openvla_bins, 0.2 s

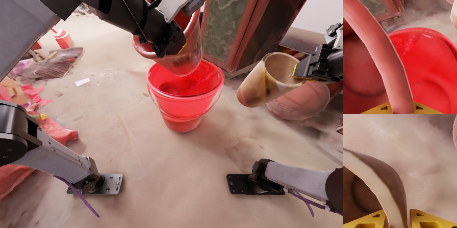R 384 -119 359, 1 -4 100, 96 26 0, 12. L 21 -188 315, 62 -12 77, 49 83 -26, 7. Camera 562, -1 -64 -77

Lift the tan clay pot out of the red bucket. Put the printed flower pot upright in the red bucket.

128 128 128 128 128 128 0 138 136 138 119 124 143 0
